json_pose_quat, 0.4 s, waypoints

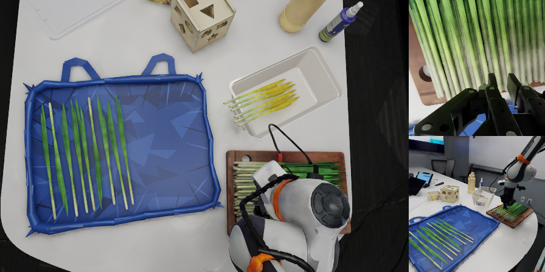R 394 -63 102, -1 0 -100, -98 21 1, 19. Camera 435 198 853, 17 -15 -97, -1 -99 15
{"arm": {"position": [0.394, -0.063, 0.102], "rotation": [0.002, 0.627, -0.779, -0.005], "gripper": 0.019}}

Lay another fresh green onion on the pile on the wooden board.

{"arm": {"position": [0.436, 0.110, 0.100], "rotation": [0.003, 0.388, -0.921, -0.002]}}
